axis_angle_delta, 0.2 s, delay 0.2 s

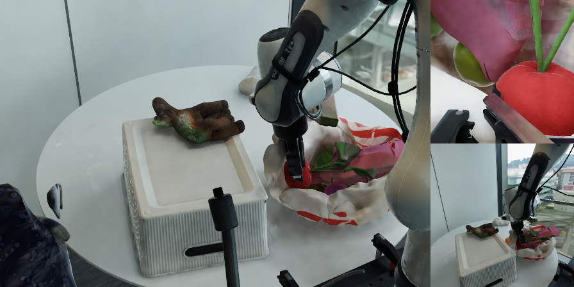R 450 -34 129, -11 -18 -98, -86 51 1, 66. Camera -501 641 1017, 73 -36 -57, -44 -90 0

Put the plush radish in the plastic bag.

position: 0.5 -1.0 -1.6; rotation: -0.47 -0.07 -0.88 2.5; gripper: 2.6
